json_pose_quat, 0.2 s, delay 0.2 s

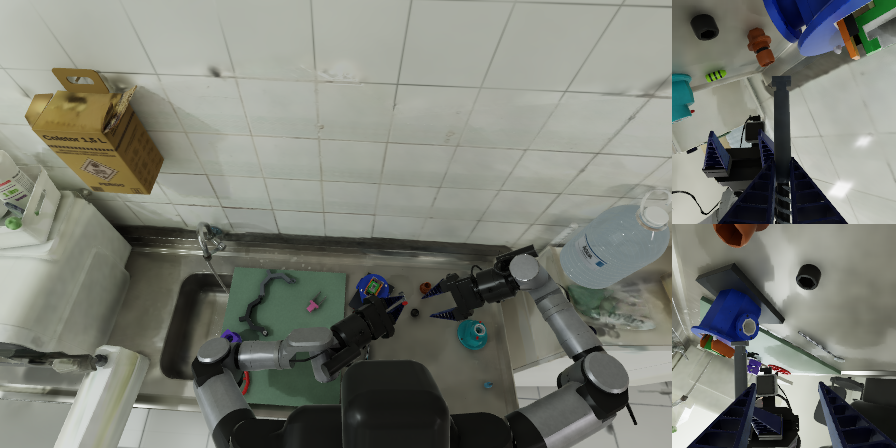R 353 -212 131, -4 75 -66, -85 -38 -37, 54. L 362 -129 162, 55 -76 -34, 82 43 37, 14. Camera 58 50 1170, 48 0 -88, -2 -100 -1
{"right": {"position": [0.353, -0.212, 0.131], "rotation": [0.349, -0.801, 0.435, 0.217], "gripper": 0.054}, "left": {"position": [0.362, -0.129, 0.162], "rotation": [0.556, 0.512, 0.637, -0.154], "gripper": 0.014}}

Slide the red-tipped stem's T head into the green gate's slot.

{"right": {"position": [0.349, -0.239, 0.127], "rotation": [0.322, -0.806, 0.448, 0.215], "gripper": 0.055}, "left": {"position": [0.375, -0.123, 0.180], "rotation": [0.551, 0.482, 0.665, -0.147], "gripper": 0.000}}
